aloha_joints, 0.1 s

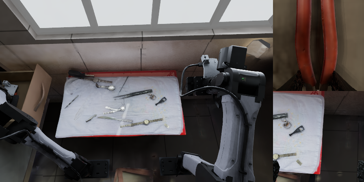R joints -13 78 98 -84 -7 -13, 280 -272 297, 44 2 -90, 1 -100 -1, 94. L joints 50 139 119 -44 -15 52, 337 694 52, 8 48 -87, 3 -88 -48, 36. Camera 7 -25 821, 45 0 -89, -3 -100 -2
[0.868, 2.421, 2.071, -0.773, -0.255, 0.905, 0.38, -0.223, 1.364, 1.705, -1.460, -0.115, -0.219, 1.00]

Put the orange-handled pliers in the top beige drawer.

[0.868, 2.409, 2.063, -0.773, -0.253, 0.903, 0.00, -0.223, 1.364, 1.705, -1.460, -0.115, -0.219, 1.00]
